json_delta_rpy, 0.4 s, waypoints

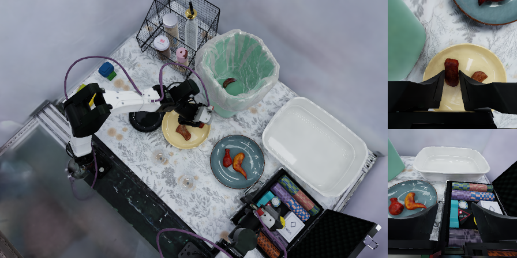R 327 -319 89, 98 -8 -16, -7 -99 11, 91. L 395 72 25, 21 -63 -75, -95 -31 0, 35. Camera 188 -95 963, 18 16 -97, 66 -75 0

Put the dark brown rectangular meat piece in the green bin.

{"right": {"position": {"x": 0.0, "y": 0.1, "z": 0.0}, "rotation": {"roll": 0.0, "pitch": -0.1, "yaw": 0.0}}, "left": {"position": {"x": -2.6, "y": 27.2, "z": 94.8}, "rotation": {"roll": 1.1, "pitch": -11.0, "yaw": 8.9}, "grip": 0.11}}
